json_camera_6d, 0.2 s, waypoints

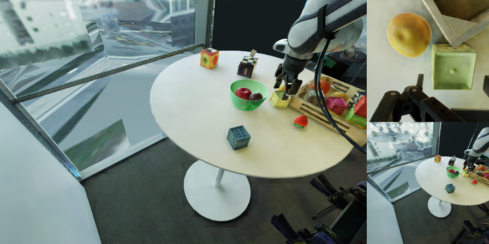R 411 -122 749, 1 70 71, 2 71 -70, 78. Camera 511, -1 -70 -71
{"arm": {"position": [0.411, -0.122, 0.749], "rotation": [1.000, -0.027, 0.008, 0.025, 0.711, -0.703], "gripper": 0.078}}

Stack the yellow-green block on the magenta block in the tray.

{"arm": {"position": [0.411, -0.102, 0.776], "rotation": [1.000, -0.024, 0.011, 0.025, 0.712, -0.702], "gripper": 0.077}}
